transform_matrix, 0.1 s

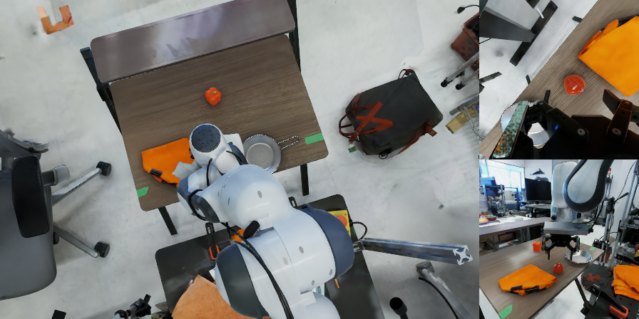R 533 83 66, 0 0 -100, 72 69 0, 88. Camera 293 68 1334, 18 -5 -98, -26 -97 0
matrix: -0.692 0.722 0.004 0.533 0.722 0.692 -0.001 0.083 -0.004 0.002 -1.000 0.066; gripper: 0.088

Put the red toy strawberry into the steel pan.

matrix: -0.691 0.723 0.006 0.537 0.723 0.691 -0.001 0.084 -0.005 0.004 -1.000 0.045
